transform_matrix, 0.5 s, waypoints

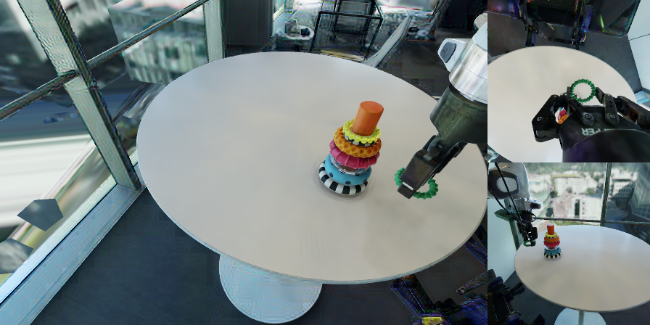R 383 120 126, 1 -1 -100, -15 99 -2, 63. Camera 277 501 449, 61 -33 -72, -47 -88 1
matrix: -0.988 -0.153 0.008 0.383 -0.153 0.988 -0.015 0.120 -0.005 -0.016 -1.000 0.126; gripper: 0.063

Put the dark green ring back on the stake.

matrix: -0.988 -0.155 0.000 0.482 -0.155 0.988 -0.002 0.118 0.000 -0.002 -1.000 0.244; gripper: 0.047
